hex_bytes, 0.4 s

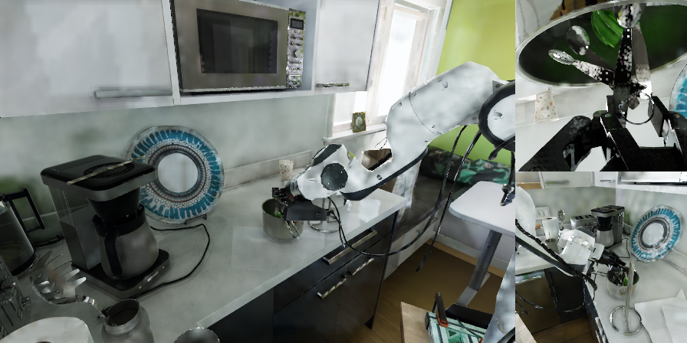R 87 423 843, -32 55 77, -95 -18 -26, 37. Camera 574, 0 36 93, 100 0 0

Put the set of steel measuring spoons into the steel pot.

7FA802803800800800FFF
